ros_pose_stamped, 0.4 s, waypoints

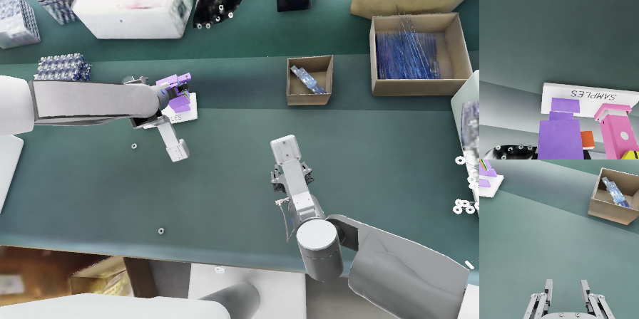R 356 -186 104, 72 22 -66, 29 -96 0, 37. L 572 130 110, 62 16 -77, -30 95 -4, 60. Camera 152 -204 737, 33 19 -92, 6 -98 -18
right_pose: {position: {x: 0.3563, y: -0.1856, z: 0.1045}, orientation: {x: -0.902, y: -0.134, z: -0.406, w: 0.060}}
right_gripper: {position: 0.0375}
left_pose: {position: {x: 0.5718, y: 0.1296, z: 0.1104}, orientation: {x: -0.151, y: 0.929, z: 0.031, w: 0.336}}
left_gripper: {position: 0.0598}

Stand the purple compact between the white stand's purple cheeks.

right_pose: {position: {x: 0.3562, y: -0.1854, z: 0.1044}, orientation: {x: -0.902, y: -0.134, z: -0.406, w: 0.060}}
right_gripper: {position: 0.0380}
left_pose: {position: {x: 0.5844, y: 0.1381, z: 0.1048}, orientation: {x: -0.099, y: 0.930, z: 0.031, w: 0.354}}
left_gripper: {position: 0.0466}
